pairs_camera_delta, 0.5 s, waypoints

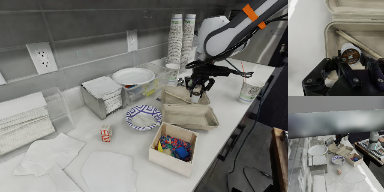R 265 -6 716, 0 85 53, -99 -7 10, 45. Camera 432, 0 -84 -54

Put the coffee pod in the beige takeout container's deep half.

position x=-3 y=-1 z=+9 rotation rx=+0.5 ry=+1.2 rz=+0.6 grip=+19
